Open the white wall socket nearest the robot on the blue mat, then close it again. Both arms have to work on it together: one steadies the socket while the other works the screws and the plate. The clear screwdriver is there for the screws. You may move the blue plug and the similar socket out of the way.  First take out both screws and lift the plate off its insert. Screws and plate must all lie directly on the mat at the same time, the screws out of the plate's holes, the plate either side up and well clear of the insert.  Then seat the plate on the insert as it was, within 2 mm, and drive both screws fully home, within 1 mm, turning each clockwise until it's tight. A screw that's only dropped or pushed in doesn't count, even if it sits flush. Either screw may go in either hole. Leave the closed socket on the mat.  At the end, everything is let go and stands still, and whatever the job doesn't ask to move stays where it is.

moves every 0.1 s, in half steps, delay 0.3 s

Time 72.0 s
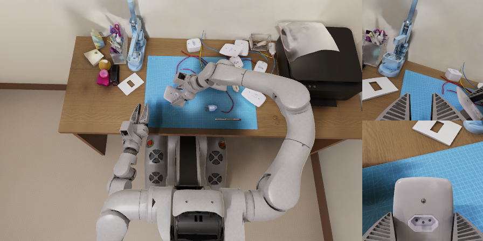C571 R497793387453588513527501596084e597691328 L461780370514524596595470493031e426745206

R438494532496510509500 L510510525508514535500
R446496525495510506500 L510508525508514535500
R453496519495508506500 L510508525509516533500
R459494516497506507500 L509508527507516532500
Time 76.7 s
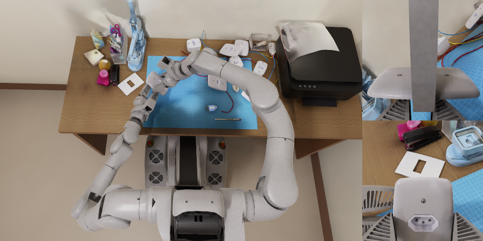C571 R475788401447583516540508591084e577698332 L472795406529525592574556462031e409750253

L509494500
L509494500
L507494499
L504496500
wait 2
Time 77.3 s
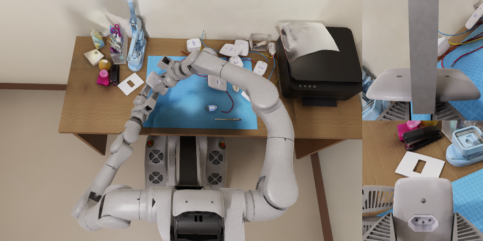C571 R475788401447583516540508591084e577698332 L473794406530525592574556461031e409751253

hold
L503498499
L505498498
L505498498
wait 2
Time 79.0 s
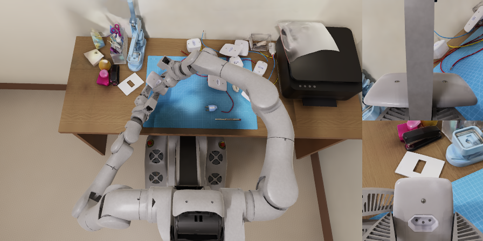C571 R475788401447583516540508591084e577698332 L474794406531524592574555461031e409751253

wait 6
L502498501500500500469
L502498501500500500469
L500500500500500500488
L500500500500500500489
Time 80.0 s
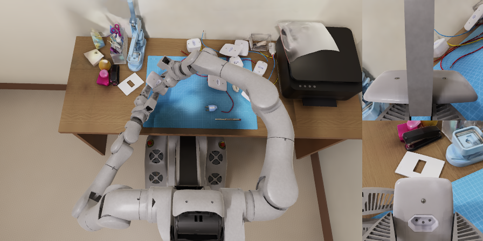C571 R475788401447583516540508591084e577698332 L474794406530524592574555461031e409751253

L502500501500500500489
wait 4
R502500501500500500516
R502500501500500500516
R500500500500500500510
hold
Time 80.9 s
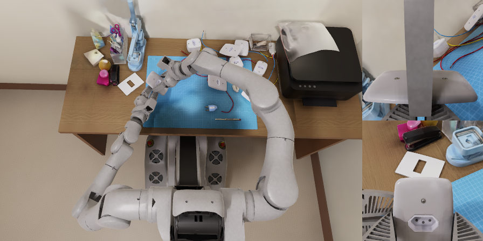C571 R475788401447583516540508591087e577698332 L474794406530524592574555461012e409751253

hold
hold
hold
hold
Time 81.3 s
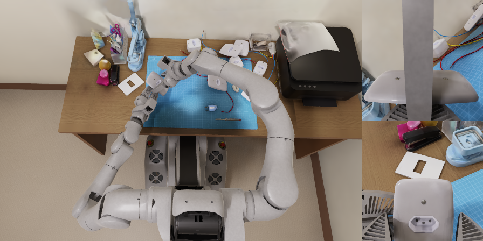C571 R475788401446583516540508591099e577698332 L474794406530524592574555461012e409751253

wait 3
R513482495
R526464492
R545454490503500499500
R558458486503498499500
R559462484500496500500
R564480482503494499500
R575500478504492497500
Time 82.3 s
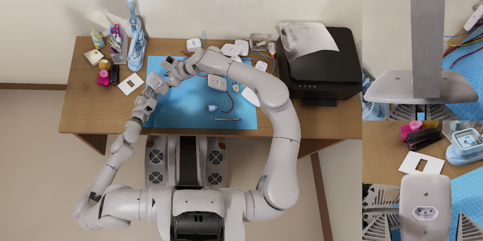C571 R480782398446583516539508592099e585693332 L474794406530524592574555461012e410751253

R574504476503492499500
R573504477503492499500 L496498500505500504490
R572506475503492499500 L493498501507500508490
R572504475503492499500 L496496500507502508490
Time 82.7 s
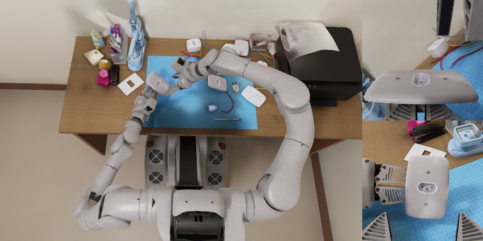C571 R493779393445583513535508594099e598689328 L474794406530524592574555461012e409751253

R545502486 L500494500505504504490
R544502488503496499500 L500494500505504504490
R560506478503492499500 L500494500507502508490
R570506474503492499500 L499492502509502509490
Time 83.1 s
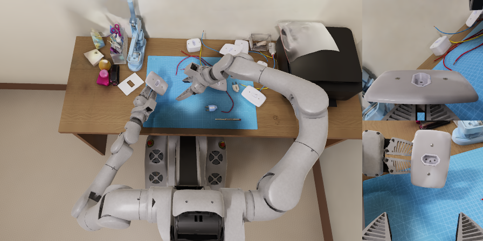C571 R506781388445583511529507595099e610688323 L472795406529523593571560463012e409750253

R544500488 L502492501505504504490
R543500485503496499500 L500492500505504504490
R559506475503492499500 L500492500508504506490
R568506473503492499500 L497492501509502509490
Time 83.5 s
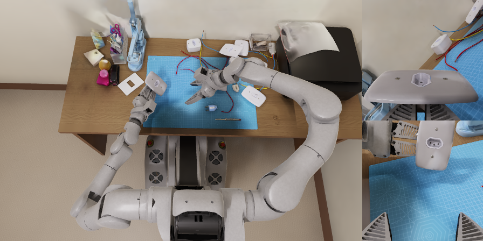C571 R516782383445583510525505597099e618688317 L470795407528521594567565465012e409750254

R569504476503492499500 L499492502507502508490
R570504474503492499500 L499492502507504508490
R568504473504492502500 L497492501509504509490
R540500486 L500494500506504505490
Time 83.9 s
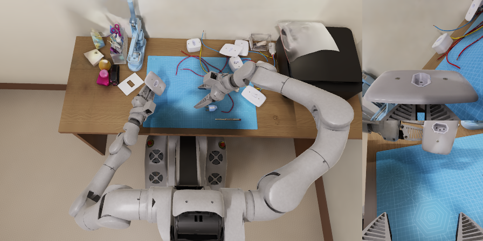C571 R527783378445583508519504598099e625688310 L469794407528519594563570467012e408749254

R542502487502496501500 L502494501505504504490
R559506475503492499500 L500492500507502508490
R569506471503492499500 L500492500509502509490
R566504474503492499500 L500494500507504508490
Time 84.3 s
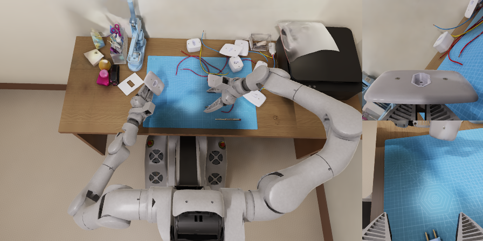C571 R538784374444582506514502599099e631689302 L467794407528517595559575469012e407748255

R566508474503492499500 L499492502507504508490
R566510474503492499500 L499492502507504508490
R564522478502494501500 L497494501507504508490
R559534484502496501500 L497494501509504509490
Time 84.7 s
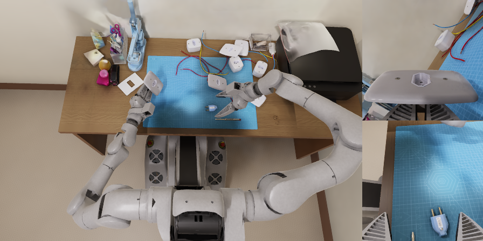C571 R551786368444583503508501600099e636690293 L466793408527514595553580473012e406748256

R553540483501496498500 L500494500507504508490
R536530484 L503494499505504504490
R523528489 L503494499505502504490
R520532492e499494502 L503494499506502505490
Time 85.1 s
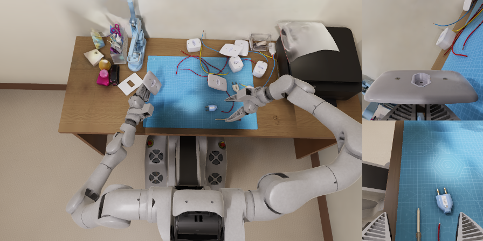C571 R563790364444583502503499600099e639693287 L464793408528511595548585476012e406747257

R519532493500498500500e497492505 L500496500505502504490
R512510508 L503496499503504504490
R507512503 L505494498
R505512498 L505496498504502502490
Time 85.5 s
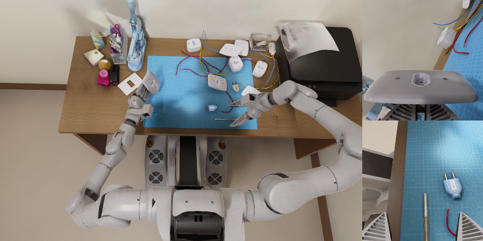C571 R569797361445583501502500600099e640694285 L463793409527510596544587479012e406747257

R504514495 L505496498
R504514495 L508496497
R504514495 L508496497
R506514496e497488510 L505498498
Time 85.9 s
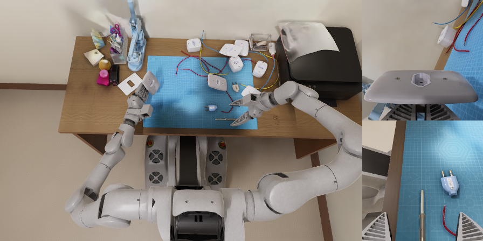C571 R570798362444583502501499600099e639694286 L462792409528509596542589480012e405746258

R506516496e497488512 L504498500
R502502510
R500502504
hold
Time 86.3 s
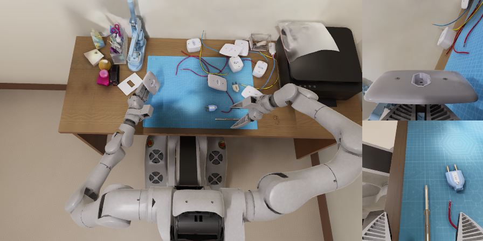C571 R571802360444583501501500600099e639694286 L463792409528508596542589480012e405746258

hold
hold
hold
hold
hold
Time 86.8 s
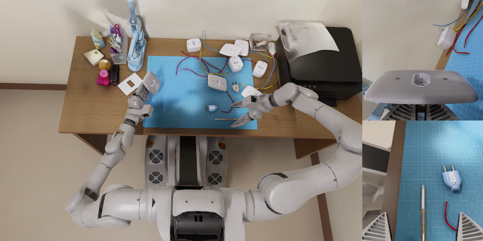C571 R571802361444583502501499600099e639693287 L463792409528508596542589480012e405746258

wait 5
R497512501500498500495
R496526503499498502495
R495532502499498502490
R494528504500498500490
R494522504500500500490
R496516505500500500490
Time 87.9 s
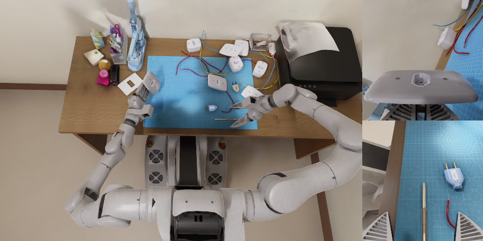C571 R571805361444583501500499600092e638694289 L463792409528508596542588480012e405746258

R496512503500498500490
R496508505502498501490
R497508505501500503490
R497506505500500500490
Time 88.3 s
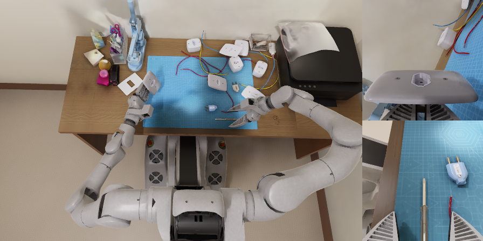C571 R571810361444583500500500600074e637696291 L463792409528508596542589480012e405746258

R498506504500500500490
R498506504500500500490
R498504504500500500490
R498506499500500500490
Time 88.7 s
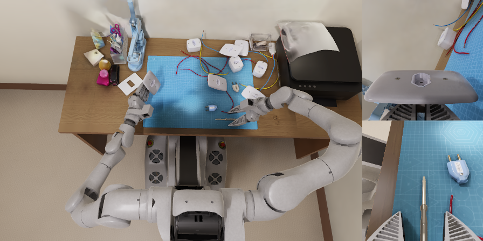C571 R570812361443582500500500600059e637697292 L463792409528508596542589480012e405746258

R498504495500500500490
R499504493500498500490
R500502491498498499490
R501502494498498499491
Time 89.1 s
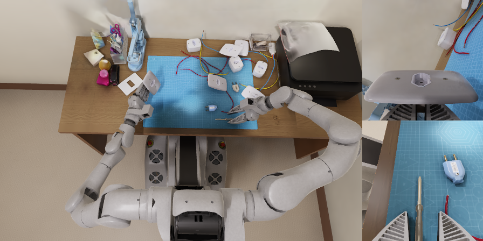C571 R570812363443582501501499600040e636697293 L463792409528508596542589480012e405746258

R503502495498500499495
R502502496
R502502496
R502502496
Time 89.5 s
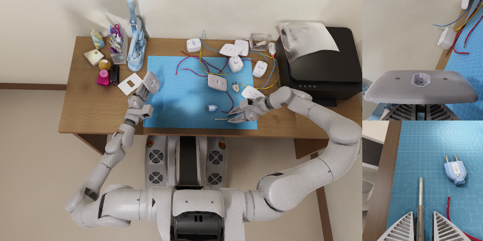C571 R570813363443582501500499600025e636697293 L463792409528508596542589480012e405746258

R502502496
R502502496
R502502496
R502502496
R502502496
R502502496
R502502496500500500495
R502502496500500500495
R502502496499498497494
R502502496499498497494
R504502497500500500494
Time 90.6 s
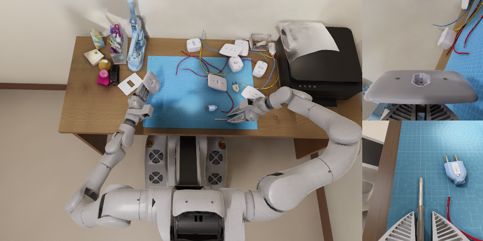C571 R570813363443582501500499600021e636697293 L464792409528508596542589480012e405746258

R503502499500500500495
R501500498500500500495
R501500498500498500495
R501500498500500500495
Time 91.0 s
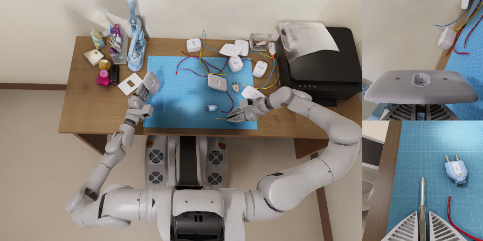C571 R570813362443582501500500600012e636697293 L464792409528508596542589480012e405746258

R502500501500500500495
R500500500500500500495
R500500500500500500507
hold
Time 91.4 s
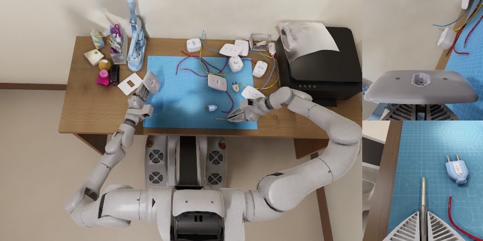C571 R570813362443582500500500600008e636697292 L464792409528508596542589480012e405746258

hold
hold
hold
R499488502
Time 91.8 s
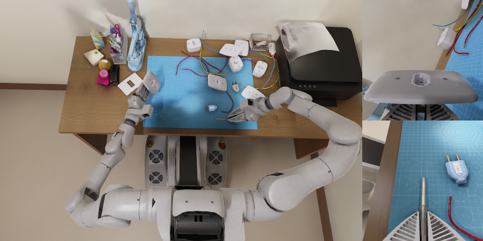C571 R570813362443582500500500600008e636697292 L464792409528508596542589480012e405746258

R499474502
R479458501503510499500
R461448499503520499500
R440458500502528501500
R428476501502534501500
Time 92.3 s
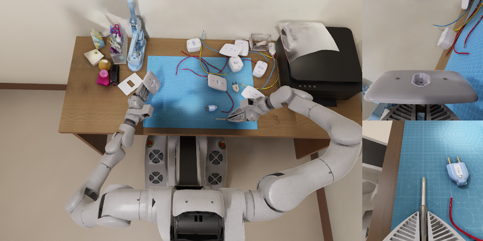C571 R570811361443582500500500600008e637696292 L464792409528508596542589480012e405746258

R447490495502524501500
R447492490501522503500
R435492493499532502500e500484504
R447494490500524500500e497480512
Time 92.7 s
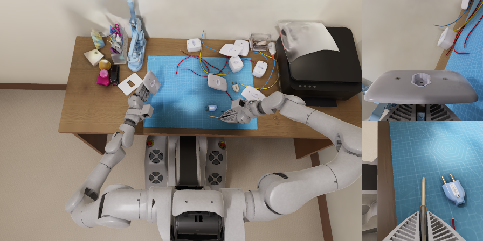C571 R558805360445583512520499598008e640693285 L464792409528508596542589480012e405746258

R447490495503522499500
R434490495500530500500
R444496487497520501500
R445502480498520499500
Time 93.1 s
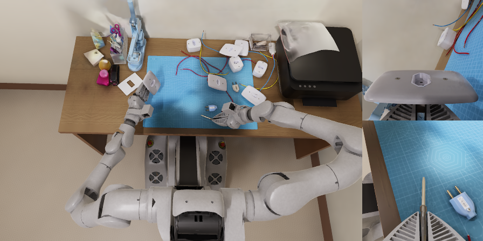C571 R549805358448583520536499593008e640691285 L464792409528508596542589480012e405746258

R435498487500530500500
R443500479499522502500
R442502481499522502500
R437500488500526500500
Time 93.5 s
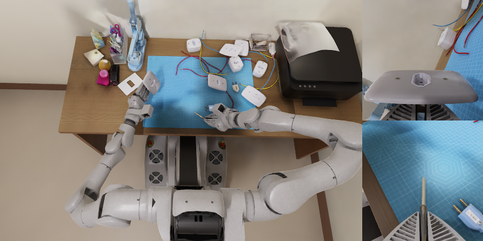C571 R538804359453583531554499584008e638691290 L464792409528508596542589480012e405746258

R440502482497522501500
R453514482497516501500
R465520490499512502500
R472520489499510502500
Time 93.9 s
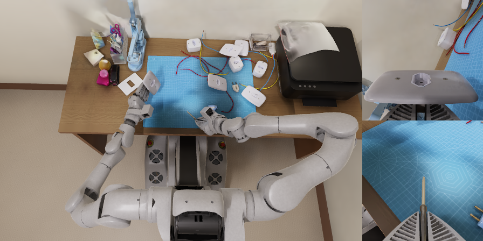C571 R526804356461583541570498571008e632695301 L464792409528508596542589480012e405746258

R478514494499508502500
R487514496
R494512499
R496510503e489500513
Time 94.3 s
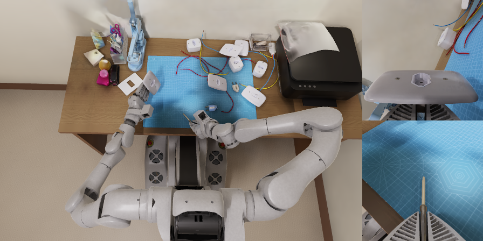C571 R519807354464583544576498565008e627699307 L464792409528508596542589480012e405746258

R497510505e489498513
R497502507
R497502507
R497508505
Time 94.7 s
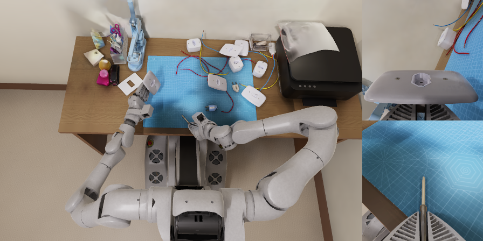C571 R518811353465583543577499564008e625700309 L464792409528508596542589480012e405746258

R499506502
hold
hold
hold
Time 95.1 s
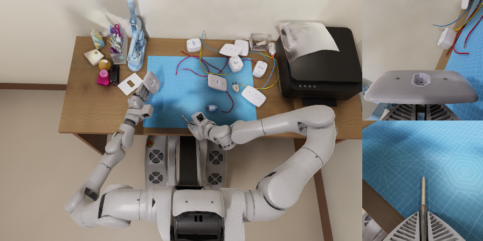C571 R518812354465583544577499564008e624701310 L464792409528508596542589480012e405746258

hold
R499500502500502500522
R500500500500502500522
R500500500500502500513
hold
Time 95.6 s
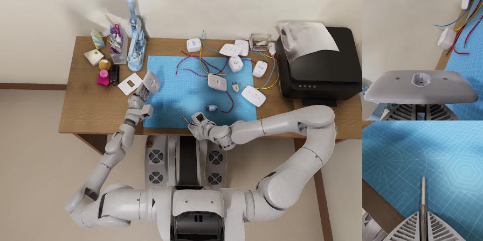C571 R518812354465583544577499564013e624701310 L464792409528508596542589480012e405746258

hold
hold
hold
hold
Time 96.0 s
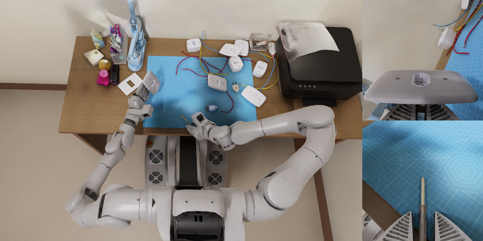C571 R518812354465583544577499563029e625701309 L464792409528508596542589480012e405746258

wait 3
R501496498511500510500
R504492497523500518500
R511500486530500525500
R513498486535502533500
R517508479536502535500
R520514476537502533500
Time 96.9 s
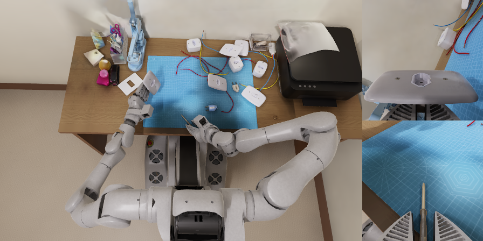C571 R517810355457573554577498564029e629706302 L464792409528508596542589480012e405746258

R521524470535502533500
R518524471535502533500
R512526466530500530500e463608442
R508528464525498526500e455608436
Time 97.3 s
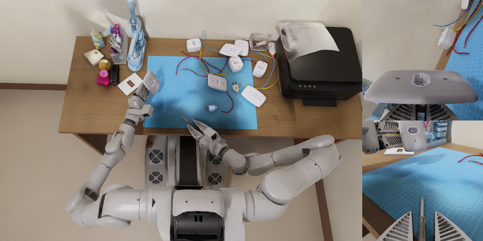C571 R519807354443540572577497563029e633720286 L464792409528508596542589480012e405746258

R509532462521498521500
R505528467518498518500
R496518476509498509500
R493514481e492518476
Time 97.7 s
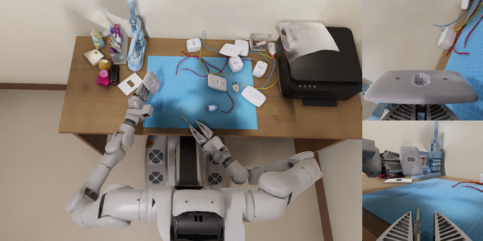C571 R522807353438508578578498562029e626739277 L464792409528508596542589480012e405746258

R495502491e502504483
R503508490
R501504494
R500504496
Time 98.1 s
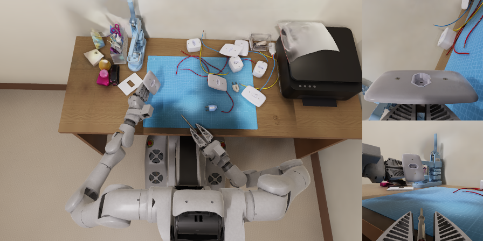C571 R522809350438499578578499562029e620748272 L464792409528508596542589480012e405746258

R499502497
hold
hold
hold
hold
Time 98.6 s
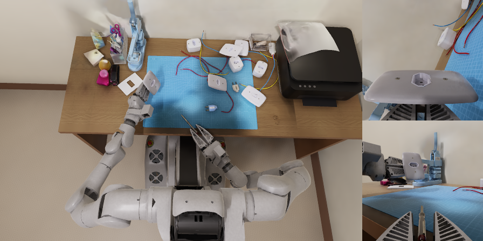C571 R522810350438499578578499562029e621748271 L464792409528508596542589480012e405746258

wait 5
R497504501
R496506505
R495506506501500503500
R498506508e490518471
R501506507e495516464
R508522493
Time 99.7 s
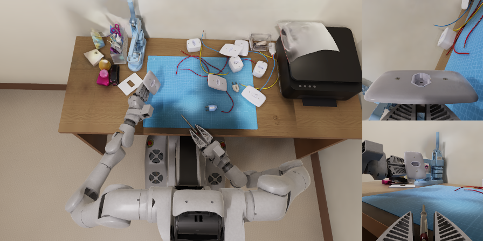C571 R521811349437499577577498563029e620749270 L464792409528508596542589480012e405746258

R507512499
R504502506
R504502506
R504502506
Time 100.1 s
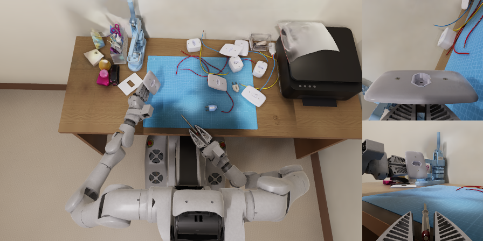C571 R520812350436498577577499564029e619751267 L464792409528508596542589480012e405746258

R504502506
R505502507
R505502504
R505502504
R505502504
R503502504
R503502504
R503502504
R503502504
R503502504
R503502504
R503502504
R503502504500500500471
R503502504500500500471
R497502496501500498489
R497502496500500500489
